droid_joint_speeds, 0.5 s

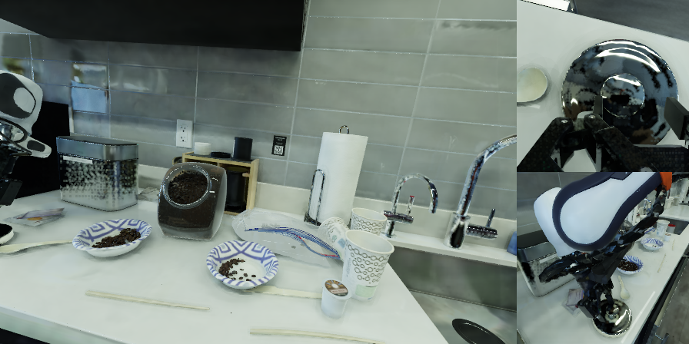R joints 37 29 19 -104 -3 107 21, 288 445 48, -34 -27 -90, -59 80 -2, 63. Camera 267 -280 301, 84 51 -18, 54 -84 11

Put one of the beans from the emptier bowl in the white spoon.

[0.00, 0.00, 0.00, 0.01, 0.00, -0.01, 0.00, 0.29]
